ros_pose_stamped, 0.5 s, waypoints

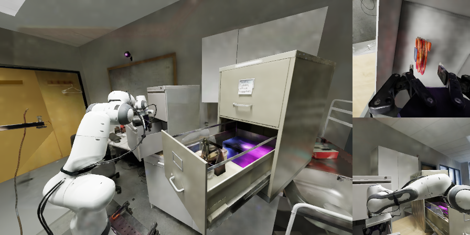R 640 326 261, 9 -5 -99, 15 99 -4, 52. Camera -86 -495 639, 81 54 -24, 54 -84 -5
pose: {position: {x: 0.6397, y: 0.3255, z: 0.2609}, orientation: {x: 0.075, y: 0.996, z: -0.023, w: 0.049}}
gripper: {position: 0.0521}

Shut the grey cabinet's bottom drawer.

pose: {position: {x: 0.5435, y: 0.3576, z: 0.3727}, orientation: {x: 0.033, y: 0.987, z: -0.098, w: 0.120}}
gripper: {position: 0.0333}
